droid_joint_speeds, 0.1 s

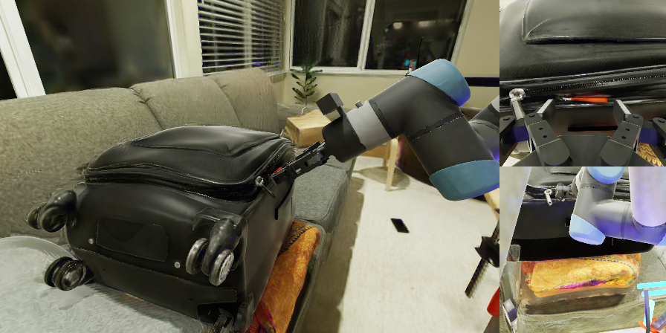R joints -208 -46 107 -198 -62 -13, 749 -112 350, 79 12 -60, 4 -99 -14, 70. Camera 590 325 570, 43 -80 -40, -89 -46 -3

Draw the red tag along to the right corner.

[0.04, 0.01, -0.01, -0.01, -0.03, 0.03, 0.18]
